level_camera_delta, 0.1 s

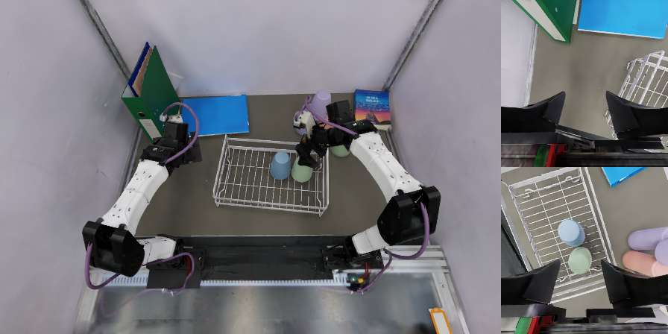R 158 755 484, -63 72 29, 42 1 91, 86. L -272 763 480, -21 73 65, 97 6 24, 86. Camera 944, -3 87 49, 100 4 0

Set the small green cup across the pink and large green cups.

R499506499500499500501 L500500500
